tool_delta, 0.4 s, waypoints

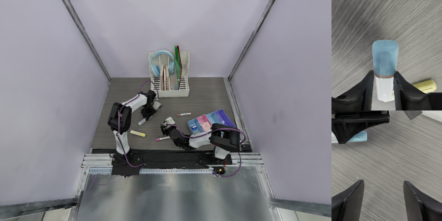R -33 848 387, -51 17 84, 85 -5 52, 49. L -179 921 471, 0 100 -2, 66 -2 -75, 23. Camera 966, -3 86 50, 100 3 0

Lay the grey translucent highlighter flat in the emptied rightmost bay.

R516495528498505505501 L516505463502509460477
